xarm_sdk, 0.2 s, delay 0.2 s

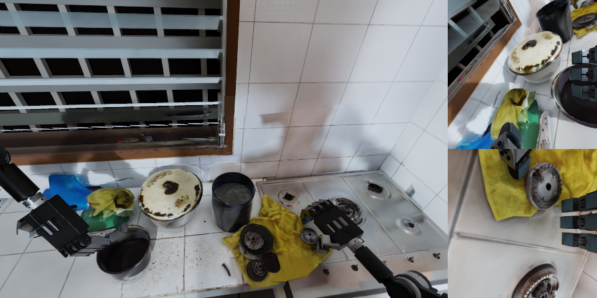R 501 -367 31, 6 -10 -99, -97 25 -8, 89, tips -111 -50 140, -141 -151 138, -115 -171 137, -90 -190 129. L 457 443 220, 92 0 -39, -12 -95 -28, 114, tips -111 41 144, -162 176 129, -136 196 130, -109 216 121. Base. Camera 39 2 823, 79 0 -61, 1 -100 1
right.set_servo_cartesian([501.0, -366.7, 31.5, -175.4, -4.7, -104.8])
right.set_gripper_position(661)
right.move_thumb(-111.3, -49.8, 140.3)
right.move_index(-141.0, -150.6, 138.1)
right.move_middle(-115.4, -170.5, 137.4)
right.move_ring(-90.4, -189.7, 129.5)
left.set_servo_cartesian([457.0, 442.7, 220.3, -144.1, -61.5, -39.4])
left.set_gripper_position(850)
left.move_thumb(-111.5, 41.4, 144.1)
left.move_index(-161.9, 175.5, 129.4)
left.move_middle(-135.8, 196.5, 129.6)
left.move_ring(-109.4, 215.7, 121.4)
base.move(0.0, 0.0, 0.0)

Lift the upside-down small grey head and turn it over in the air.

right.set_servo_cartesian([501.4, -361.6, 55.0, -175.1, -4.4, -104.6])
right.set_gripper_position(656)
right.move_index(-140.3, -149.7, 138.4)
right.move_middle(-114.9, -169.9, 137.6)
right.move_ring(-89.9, -189.1, 129.7)
left.set_servo_cartesian([456.8, 442.9, 220.3, -144.2, -61.4, -39.3])
left.move_thumb(-111.8, 41.3, 144.1)
left.move_index(-161.8, 175.5, 129.5)
left.move_middle(-135.3, 196.0, 129.8)
left.move_ring(-109.6, 215.9, 121.3)
